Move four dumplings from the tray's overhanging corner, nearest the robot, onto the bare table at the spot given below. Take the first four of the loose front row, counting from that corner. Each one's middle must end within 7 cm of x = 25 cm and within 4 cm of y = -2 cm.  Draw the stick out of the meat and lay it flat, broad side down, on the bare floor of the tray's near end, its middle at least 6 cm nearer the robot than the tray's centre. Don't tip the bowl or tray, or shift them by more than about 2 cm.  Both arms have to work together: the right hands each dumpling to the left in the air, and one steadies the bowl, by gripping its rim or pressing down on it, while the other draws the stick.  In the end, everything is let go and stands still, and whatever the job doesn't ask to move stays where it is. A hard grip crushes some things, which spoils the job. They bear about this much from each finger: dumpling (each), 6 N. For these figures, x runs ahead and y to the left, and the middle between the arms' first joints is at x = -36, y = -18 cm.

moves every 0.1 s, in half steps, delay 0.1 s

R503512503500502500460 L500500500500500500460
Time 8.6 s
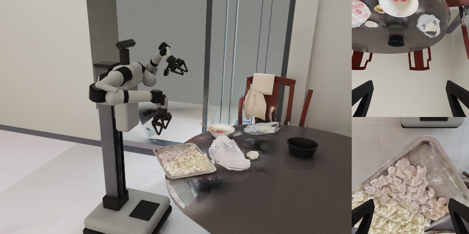C521 R481674647498600502535499594089e408607609 L518613749573563473534501594089e449631815

R511518507499502498460 L500498500501500497460
R512526508499504498460 L500498500501500497470
R511522507499504498471e510508503 L500498500502500499490
R512522504499504498486e511502502
R519518504
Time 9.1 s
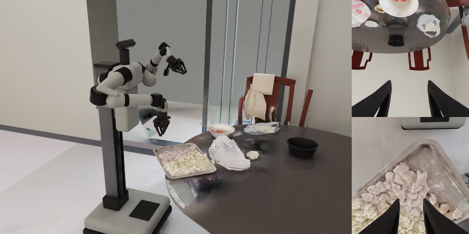C521 R480681649495600501537501593024e409611610 L518613749573563473534501594044e449631815

R523518504500504496500
R518524508
R514528510501504497500
R512528510501506497500e512508504
R509518507e511494502
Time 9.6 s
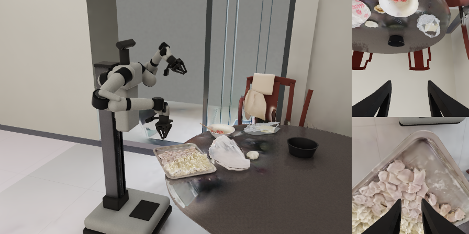C521 R483688650497600501541500591024e410615610 L518613749573563473534500594044e450631815

R516512503
R526512501498504494500
R520522507499506496500
R515522507
R511522507e512508504
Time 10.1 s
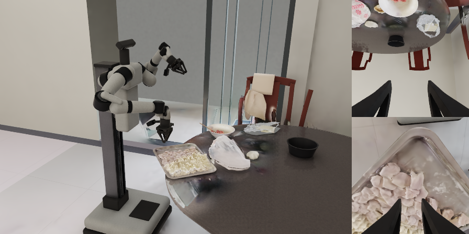C521 R486692651499600501543500590024e412618611 L518613749573563473534500594044e450631815

R511520507499502498500e514502503
R517512504
R520506503500504496500
R516510503
R514506503
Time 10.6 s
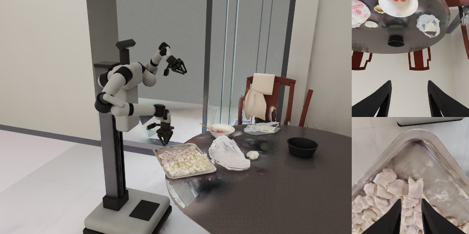C521 R486697651498600500544501590024e414620612 L518613749573563473534500594044e450631815

R512506504
R512506504
R512508504499502498500
R512508504e509498501
R510508503e509496501
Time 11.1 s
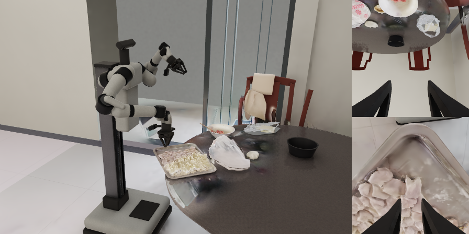C521 R486700652497600500545501589024e414622612 L518613749573563473534500594044e450631815

R511504502500502496500
R517500500500504494500
R516502503
R514504503
R512504504
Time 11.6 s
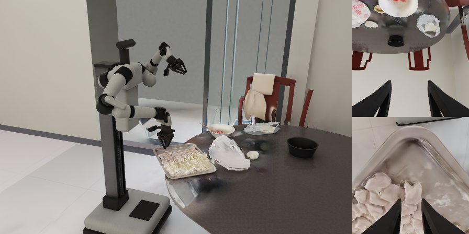C521 R487701653498600500546501589024e415622612 L518613749573563473534500594044e450631815

R511506502
R511506502
R512506504499502498500
R511506502
R511502502
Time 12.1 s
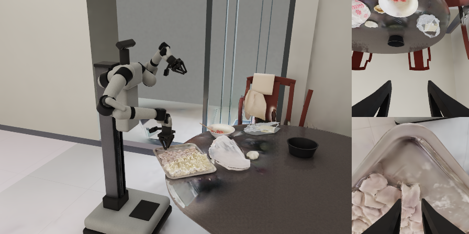C521 R488703653499600500547501588024e415624613 L518613749573563473534500594044e450631815

R511500500
R511498500
R508498499
R508498499
R508498499
R508498499
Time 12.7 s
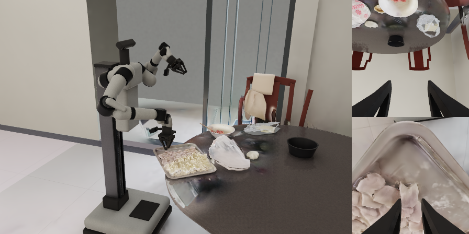C521 R488703653499600500547501588024e416625613 L518613749573563473534500594044e450631815

R506498500
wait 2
Le500502500
L504500499494500502500e502502499
L507500497488498507500e504504499
L512498493481498512500e508506499
L517494494475496514500e510508498
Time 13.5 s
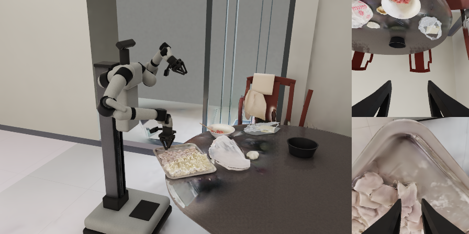C521 R489703653499600500547500588024e416625613 L519614748570565470534507594044e451632815

L521490492470496518500e512510498
L524490491465496520500e514512497
L528488489462496523500e515514494
L532490490458496525500e519516493
L536488488455494528500e521516492
